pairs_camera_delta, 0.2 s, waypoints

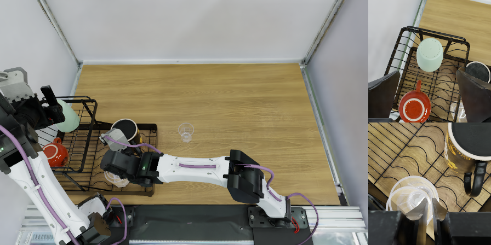R -216 142 880, -52 -16 84, 77 -52 37, 7. L -399 -34 717, -21 -49 84, 97 -24 10, 86. Camera 969, -2 -51 -86

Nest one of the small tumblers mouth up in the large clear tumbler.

R: position x=-2 y=+7 z=+15 rotation rx=+0.0 ry=-0.9 rz=+0.5 grip=-7 | L: position x=+0 y=+0 z=+0 rotation rx=+0.0 ry=+0.1 rz=+0.0 grip=+1
